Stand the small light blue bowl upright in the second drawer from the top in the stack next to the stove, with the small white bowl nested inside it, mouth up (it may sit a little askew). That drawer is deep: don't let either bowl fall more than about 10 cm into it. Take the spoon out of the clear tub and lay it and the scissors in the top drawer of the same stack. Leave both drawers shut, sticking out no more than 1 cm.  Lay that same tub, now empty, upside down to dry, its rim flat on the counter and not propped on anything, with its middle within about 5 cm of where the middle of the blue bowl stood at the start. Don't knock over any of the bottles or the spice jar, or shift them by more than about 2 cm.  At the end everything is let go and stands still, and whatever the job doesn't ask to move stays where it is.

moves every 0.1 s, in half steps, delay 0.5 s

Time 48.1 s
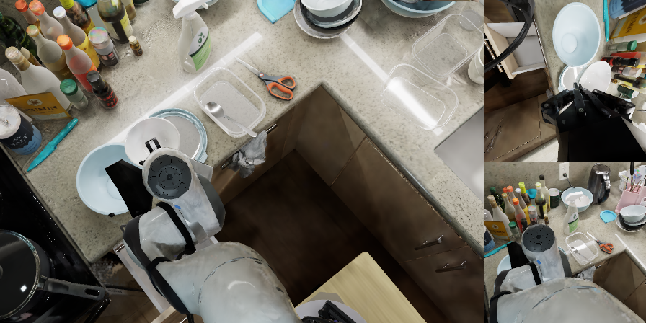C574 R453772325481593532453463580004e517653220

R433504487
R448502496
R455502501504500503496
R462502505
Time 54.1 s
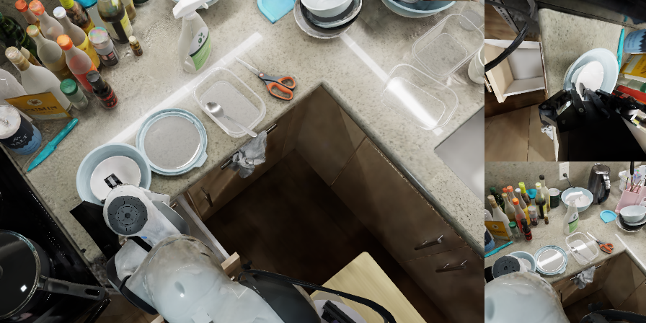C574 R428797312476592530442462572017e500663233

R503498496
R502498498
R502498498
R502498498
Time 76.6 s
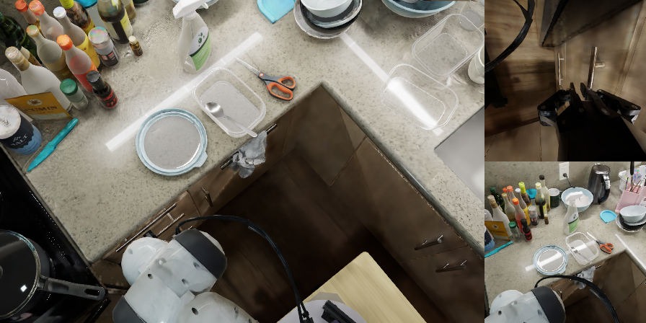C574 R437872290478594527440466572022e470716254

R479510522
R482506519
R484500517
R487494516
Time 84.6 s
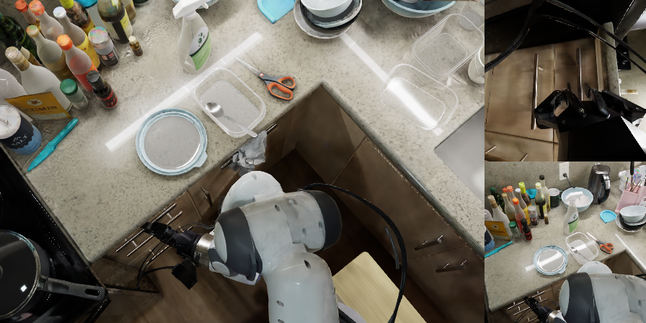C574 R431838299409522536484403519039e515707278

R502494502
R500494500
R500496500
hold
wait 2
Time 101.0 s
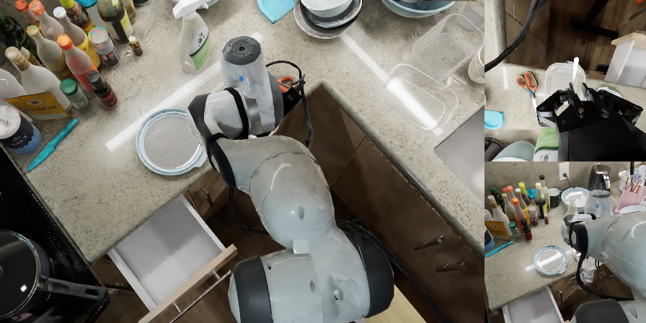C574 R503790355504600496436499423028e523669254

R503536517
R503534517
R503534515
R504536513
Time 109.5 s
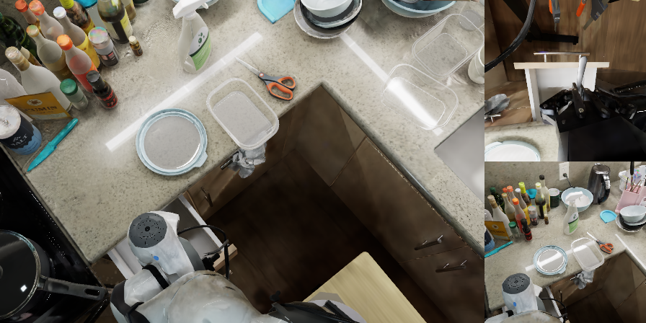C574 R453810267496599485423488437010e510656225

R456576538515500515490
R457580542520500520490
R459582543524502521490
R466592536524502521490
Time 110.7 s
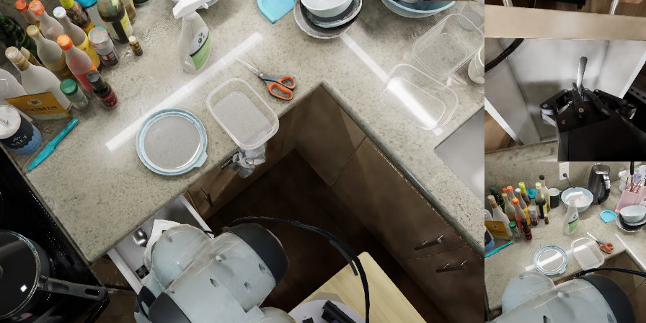C574 R441842276477597505424486436010e492681253

R493502517505496503510
R493502517505496503500
R495504513
R498506510
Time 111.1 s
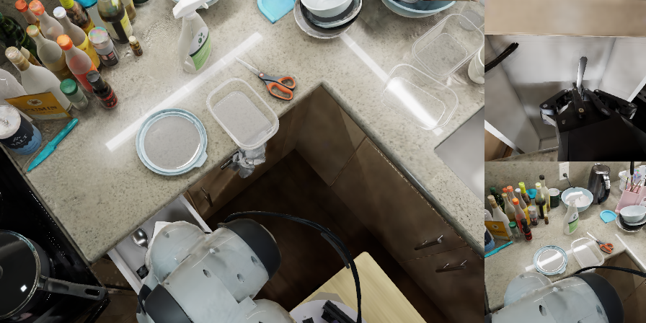C574 R440844277476597507424486436015e490685255

R499506504
hold
hold
hold
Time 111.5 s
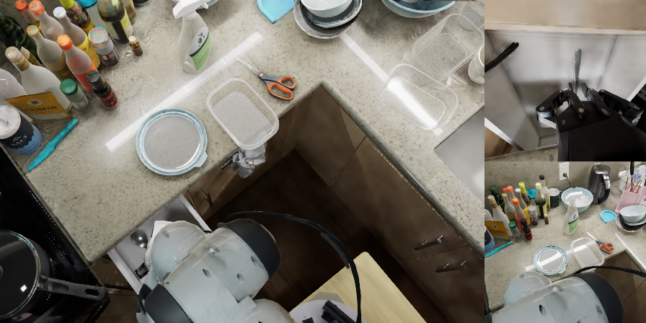C574 R440844278475596509425486435030e490686256

R507472497497508493500
R513448495495516487500
R522412490489526475500
R526378481484534468500
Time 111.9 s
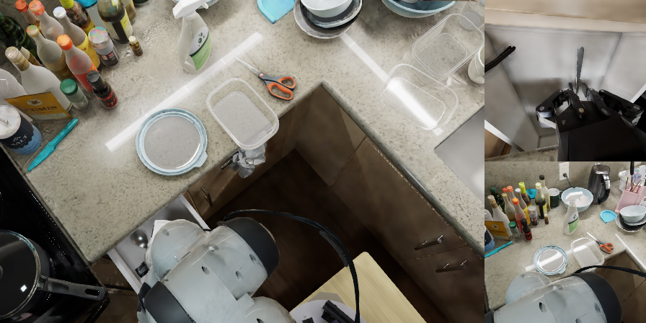C574 R439845279474596509426486434030e489686256

R533350480482542470505
R541336478479546473505
R566346489476552485518
R593366504475554495514
R610384520473556503526
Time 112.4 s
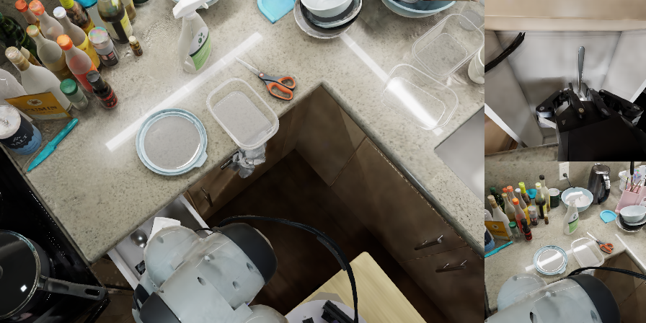C574 R442842280481598509422490439030e489682251

R617398528472556507517
R612404533475554513528
R605406533478552520520
R590416528483544525519
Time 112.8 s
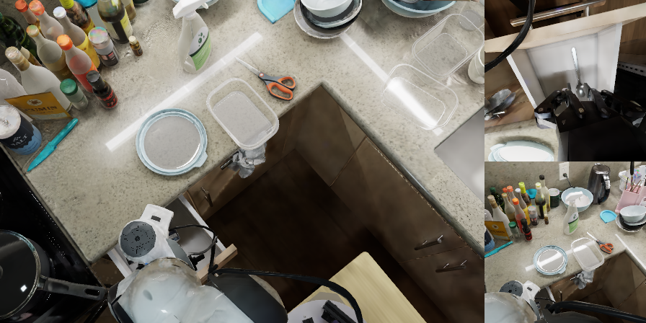C574 R445823282494600504410496456042e493666233

R579426524488538528509
R562440517493530527508
R556448517496528530500
R553454521499526535500
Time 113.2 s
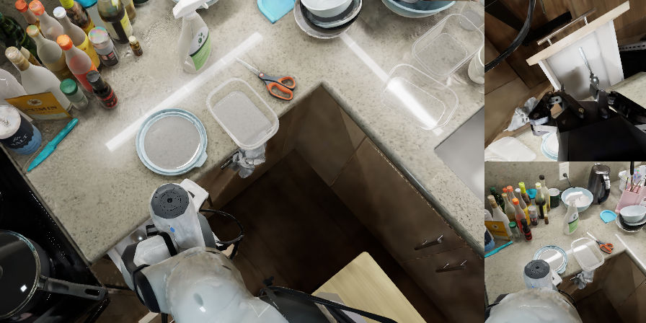C574 R461809292491600496402491483071e506658228

R542462515502522531500
R545462521505520534500
R543462529509522538500
R529468518507516534500
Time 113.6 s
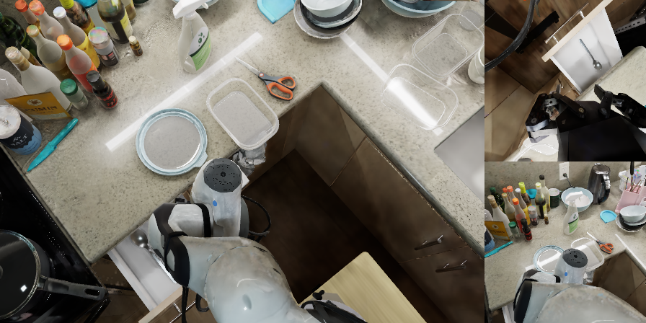C574 R475800301479598496402479503085e516655225

R534466525509516536500
R534464533513518539500
R521466527511514535500
R527464540513516537500
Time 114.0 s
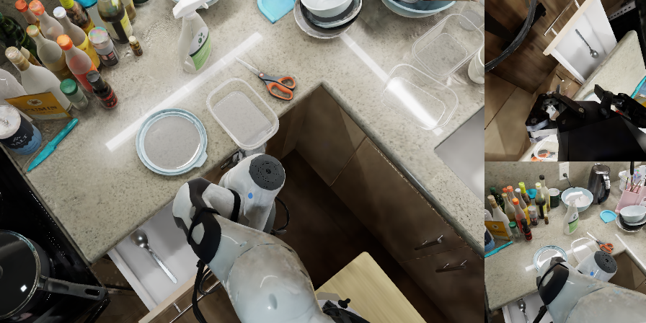C574 R484796308466594503407466513085e520654224

R531462549516520542500
R518466542513516535500
R525474548515518536500
R526480552517520538500
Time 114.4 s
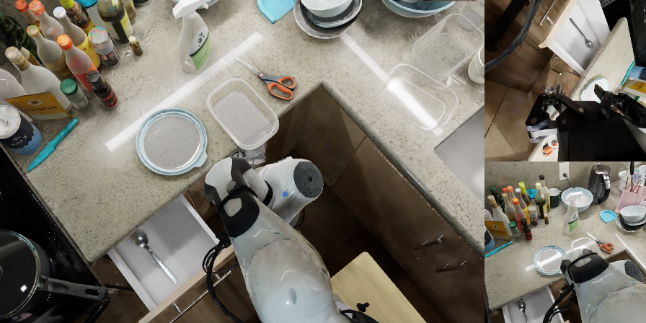C574 R492794313454588512414453520085e523654225

R529488557522524543500
R535496560524526544500
R537506560526528544500
R533512560528530542500
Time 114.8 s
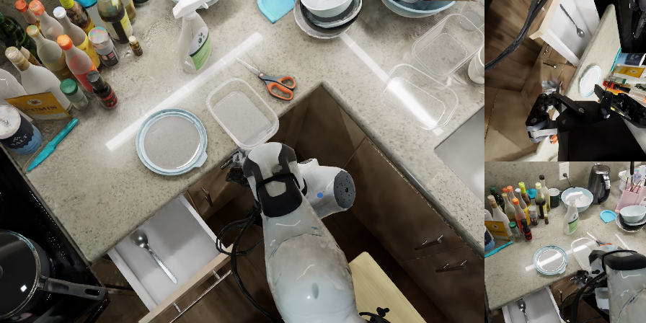C574 R498791319443579523424439523085e525654226

R529518557531530541500
R528524555531532541500
R526528552531532539500
R529532551531532539500
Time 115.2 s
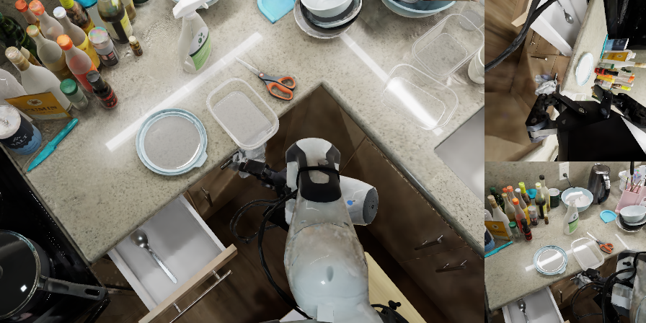C574 R504790325434565537440424525085e527656231

R527534548531534537500
R525534546529532536500
R517524538523524527500
R515520536522522525500
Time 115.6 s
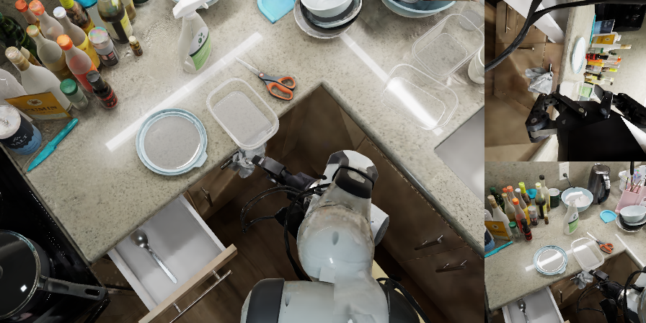C574 R510794331430546555459411522085e527661242

R513510537522522523500
R513504535522522523500
R512502531520518520500
R513500527518516520500
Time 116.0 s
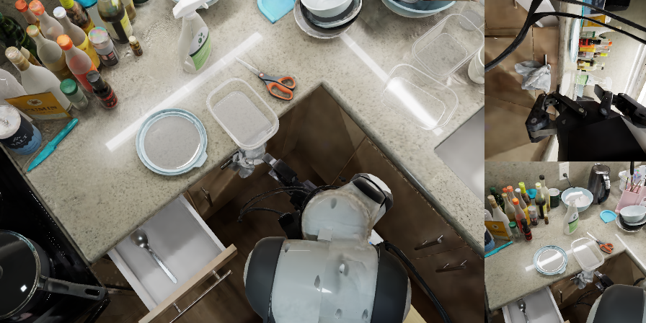C574 R514800335434527570478404516085e528671255

R513498527519516518500e511546535
R513496527517516518500e512544531
R511498525517516516500
R508494522516514513500
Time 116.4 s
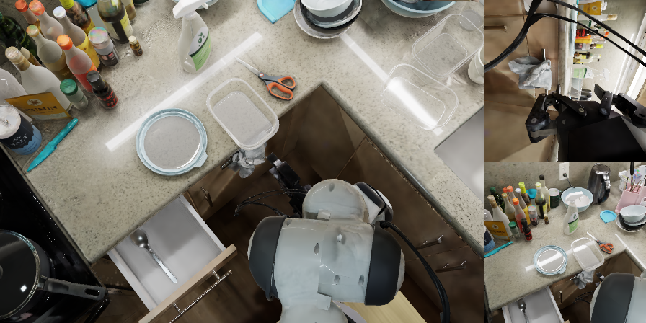C574 R516805338439516577488401511085e529679264

R506490520512512511500
R507484518511510508500
R505478517509508508500
R505474515509506506500
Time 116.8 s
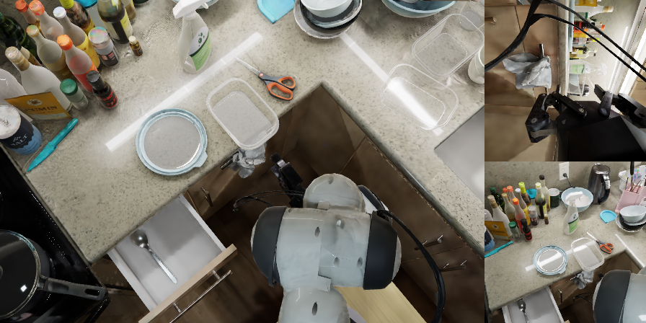C574 R518807339442508581495400506085e531685269

R505474515509506506500
R504480511507506505500
R503486507505504503500
R500492502
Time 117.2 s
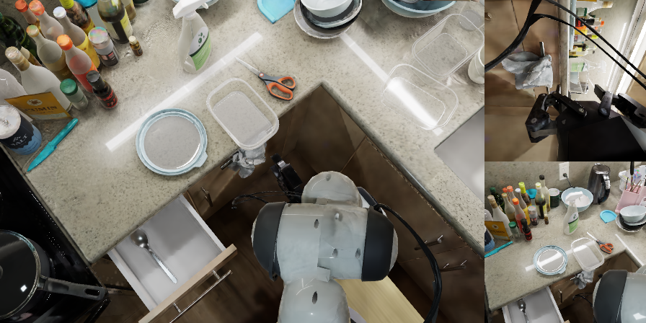C574 R518809340445505583497400504085e531689271

hold
hold
hold
hold
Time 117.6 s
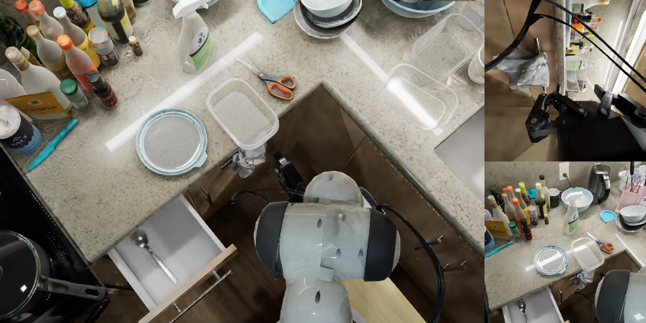C574 R519807342446501584500400501085e532689271

R487500516
R474502536
R463502550
R460508555
R463512552495498497500
R472516539494498499500
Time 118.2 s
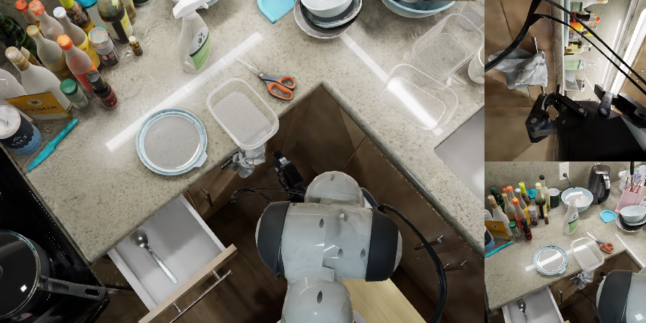C574 R519806343447500585500400500085e532689271

R475518532492498498500
R480518527492498498500
R483520525492498500500
R483520523492496500500
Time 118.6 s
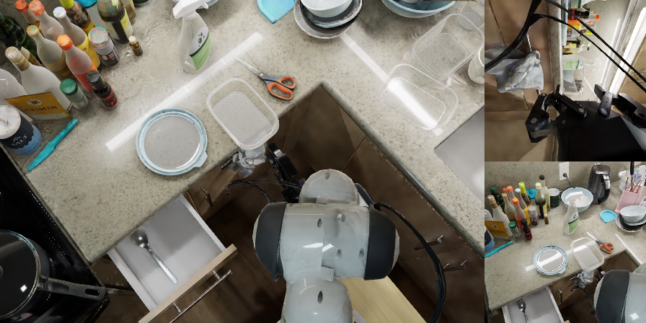C574 R515804348448497585501400497085e531690271

R483520523492496500500
R483522523492498500500
R481522523492498500500
R484522517492498500500e495508505
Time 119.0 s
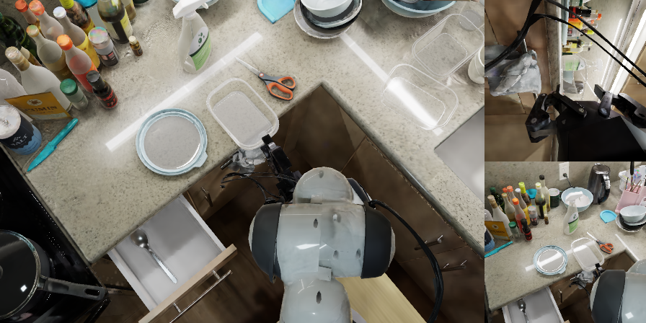C574 R512804353448497585500400497085e530690272

R487520512492498500500e495506503
R492520509492498500500
R496518507492498500500
R498518508492498500500
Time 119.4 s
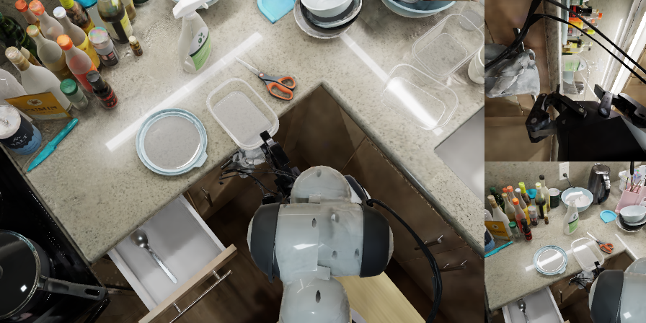C574 R511804355448497585500400496085e529690272

R498518508492498500500
R499514506494498501500
R497510504
R496506499
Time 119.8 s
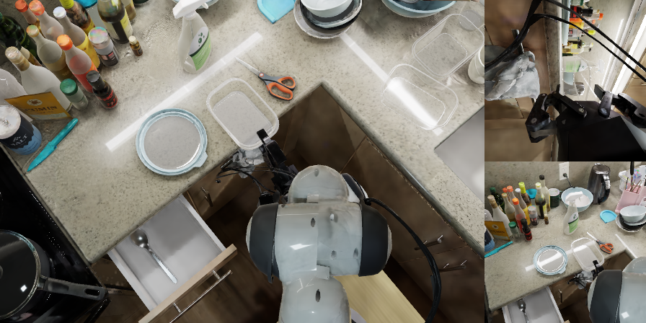C574 R509804356447497585500400497085e529690272

R496504499
R496500497
R496500497
R496498497
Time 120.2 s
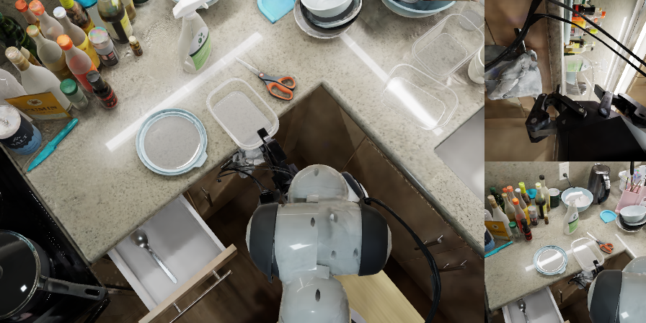C574 R509806357447500585500400500085e529691272

R496498497
R496498497
hold
hold
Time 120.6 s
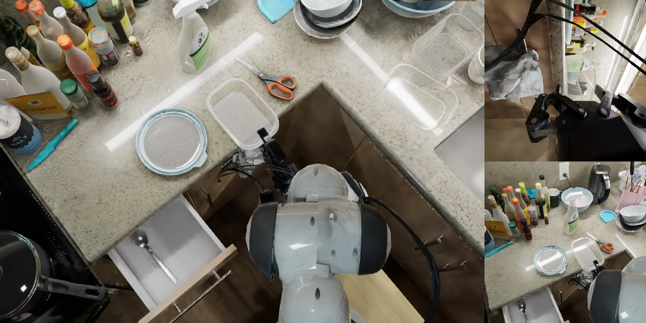C574 R509807357447500585500400500085e529691272

hold
hold
hold
R502498500500500500460
R502498500500500500460
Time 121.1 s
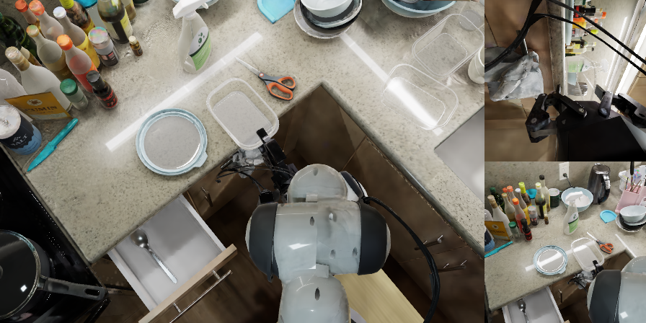C574 R509807357447500585500400500085e529691272

R502498500500500500460
R500498500500500500460
R500498500500500500460
R498498500500500500460
R500498500500500500460
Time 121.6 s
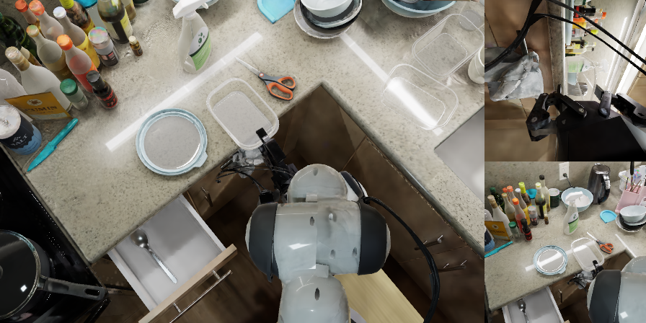C574 R509807357447500585500400500077e529691272

R500498500500500500460
hold
hold
hold
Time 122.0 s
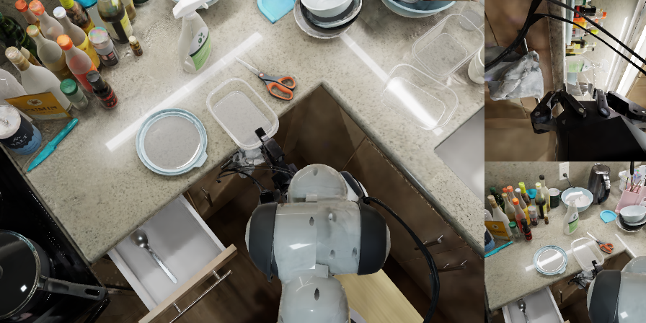C574 R509807357446500584500400501059e529691272

hold
R500476498
R503454496
R505422493
R509398487
R507394483
R508400481
R504430480476502536490
R502458482455502573490
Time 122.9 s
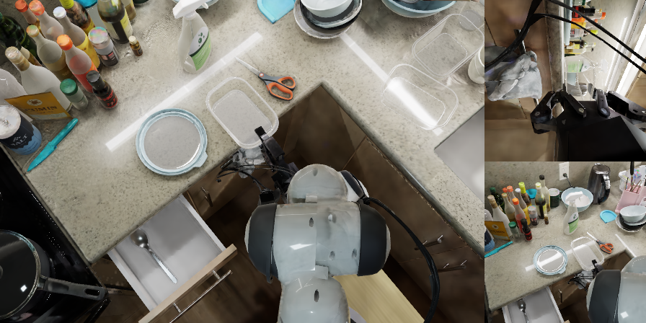C574 R509805357446500584500400500059e529689271

R501480484437502600490
R502492488429502612490
R506496491425502618490
R509492496425504620490
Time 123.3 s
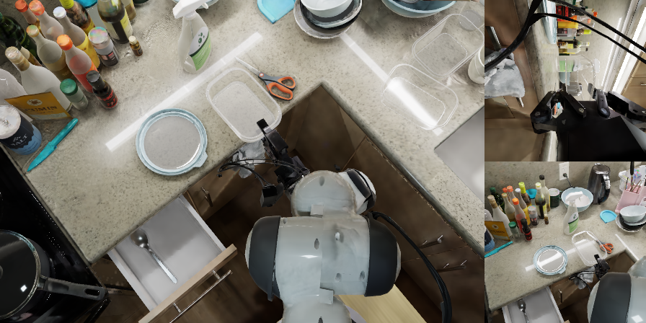C574 R510792357446500584502400501059e529680264

R509490498425504622490
R509488498425504622490
R506488499427502622490
R506488499427502622490
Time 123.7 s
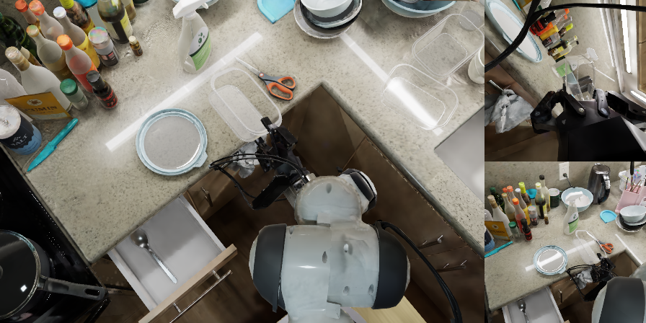C574 R509789356446501584540412527059e530676261

R491488486440500594490
R475488474456496567490
R452488456465492550490
R436486442469490545490
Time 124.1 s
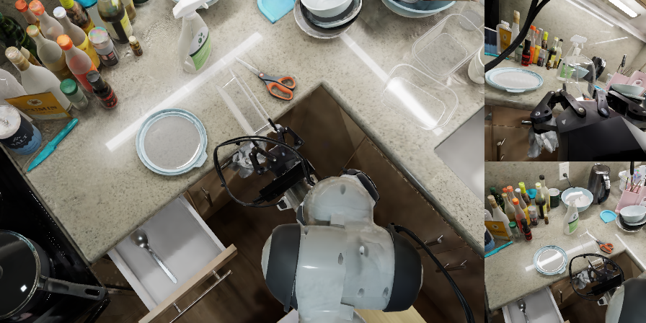C574 R509790355446502584581475553059e535675260

R453486452477492532490
R451484447478492530490
R450482445475490534490
R462482456480494527490
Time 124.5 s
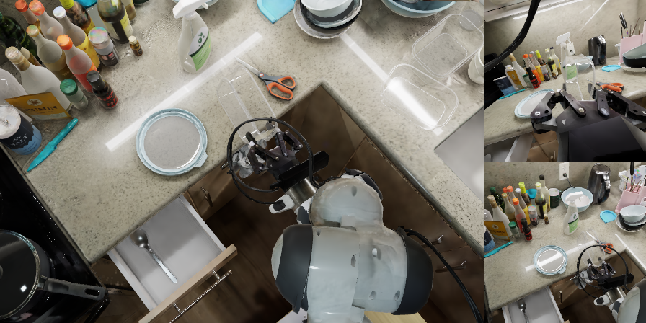C574 R507790354444502583580529553059e538675260

R457482451478492528490
R451482447475492532490
R462482458480494527490
R455484452478492528490
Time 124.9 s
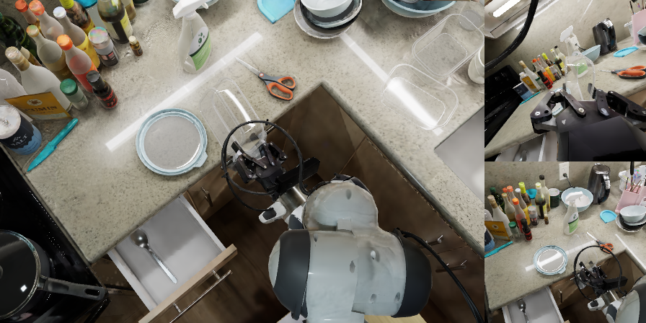C574 R498790346439503579570549552059e537673258

R449484449477490532490
R458484457480492527490
R452482454480492529490
R447482451477492532490
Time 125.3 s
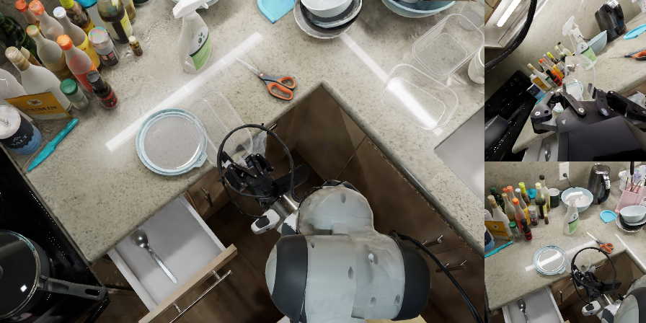C574 R490790339434504575559564548059e535672257

R455480458480492527490
R448480453480492529490
R443480450478490530490
R449480457480492527490
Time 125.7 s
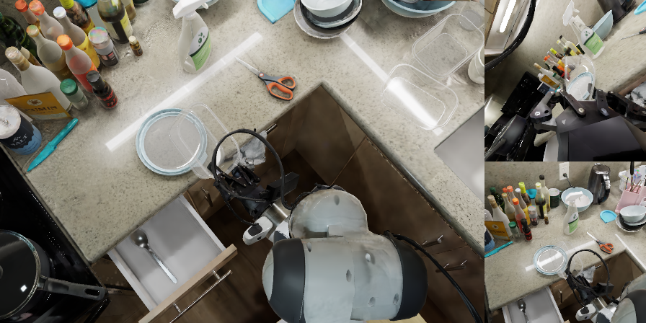C574 R482791332430505571548577542059e534671256

R442482454478490528490
R436486451476488530490
R444486456478490526490
R436490454476490528490
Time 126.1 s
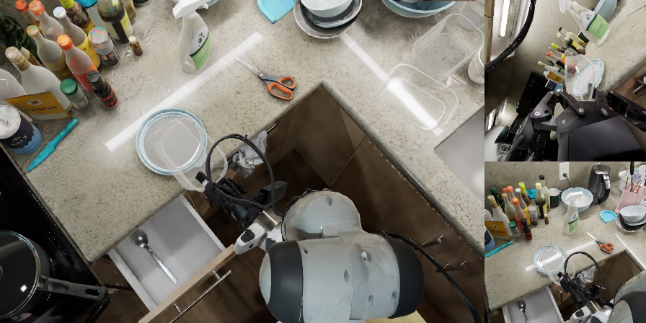C574 R474792325426505567537586534059e533671256

R430494451474488527490
R437496457476490526490
R435502458477490524490
R440504462479490524490
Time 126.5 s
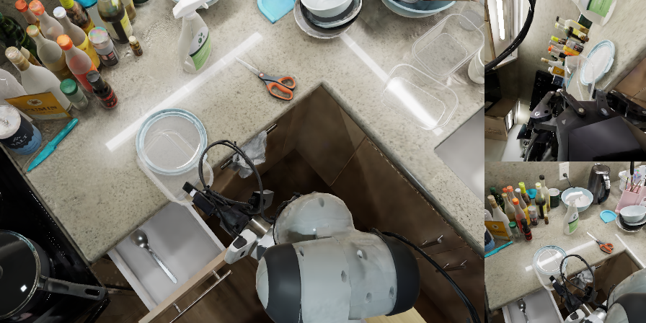C574 R466792318421505561525594524059e532671256

R444506466481492523490
R450504474484494521490
R458506485490496518490
R466506495495500515490
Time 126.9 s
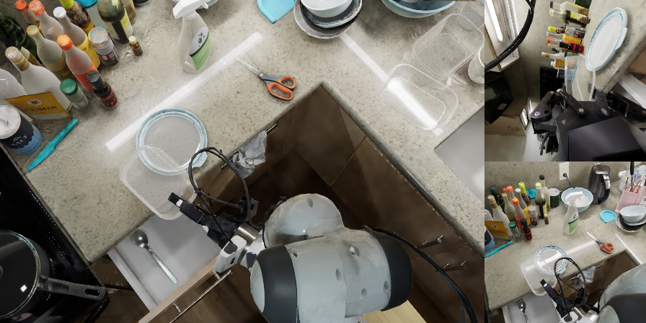C574 R456793310417505556514598513059e530672257

R471506502498500512490
R475506505500502512490
R476504507502502513490
R478502508502502511490
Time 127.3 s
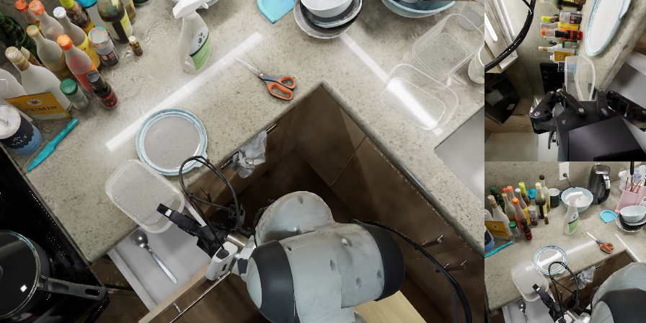C574 R449795303414505551507600502059e529674259

R478502508502502511490
R478500508504504511490
R482496509504504509490
R485492511504504509490
